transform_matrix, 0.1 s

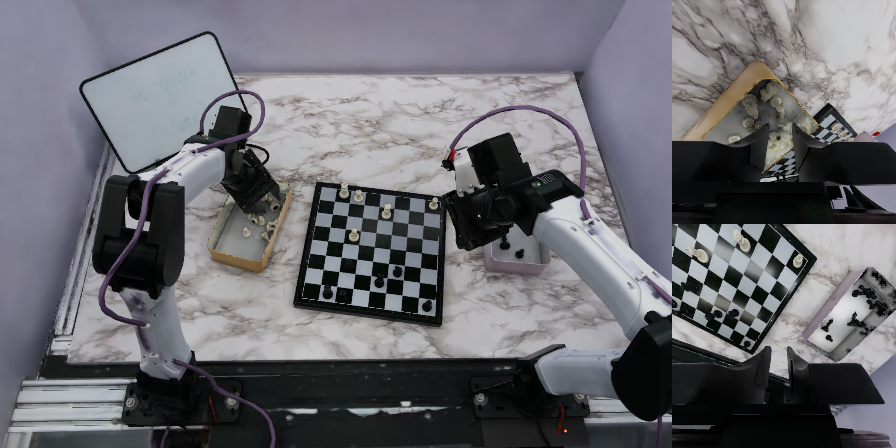R 252 -201 138, 38 18 -91, 44 -90 0, 27. L 395 172 37, 32 -21 -92, 53 -77 36, 38. Camera -169 45 953, 48 -1 -88, -2 -100 1
right matrix: 0.814 0.442 0.378 0.252 0.402 -0.897 0.184 -0.201 0.420 0.002 -0.907 0.138; gripper: 0.027
left matrix: 0.785 0.529 0.321 0.395 0.604 -0.770 -0.208 0.172 0.137 0.357 -0.924 0.037; gripper: 0.038

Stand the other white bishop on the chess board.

right matrix: 0.813 0.442 0.378 0.252 0.402 -0.897 0.183 -0.201 0.421 0.003 -0.907 0.138
left matrix: 0.794 0.530 0.298 0.397 0.595 -0.779 -0.199 0.164 0.127 0.335 -0.934 0.024
